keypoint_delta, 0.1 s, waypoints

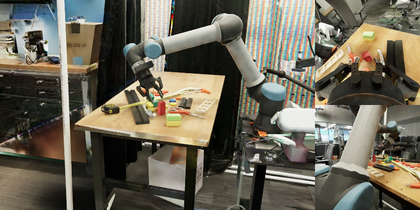R -4 416 1334, 47 73 -49, -87 30 -39, 45. Camera 497, 0 32 95, 100 -1 0

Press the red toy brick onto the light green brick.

R540457458455547517439551599
